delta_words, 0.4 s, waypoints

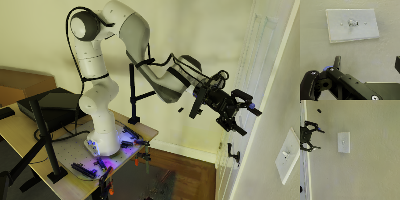R 321 328 453, 59 25 -77, -14 97 21, 83. Camera 734, 0 46 89, 100 0 0

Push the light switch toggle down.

R left 7 down 9 near 63 tipaway 1 cw 4 tipleft 2 close 1
